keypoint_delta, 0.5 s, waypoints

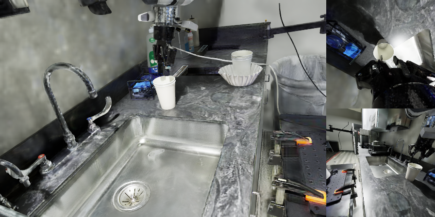R -41 263 789, -18 98 -10, 47 0 -88, 43. Camera 418, -8 47 88, 99 16 0

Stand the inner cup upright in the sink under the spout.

R496500505496499503501500495
